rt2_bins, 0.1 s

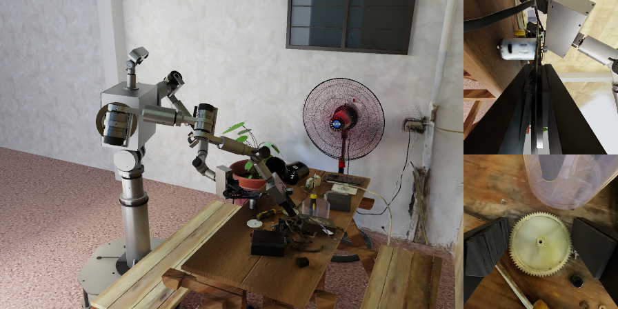R 698 -204 32, 58 0 -81, 0 -100 0, 67. L 459 -108 65, 67 -74 1, 0 1 100, 7. Camera 617 -1835 875, -10 93 -34, 99 11 0

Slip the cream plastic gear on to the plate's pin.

0 124 129 140 128 128 128 28 128 128 128 128 128 128 253
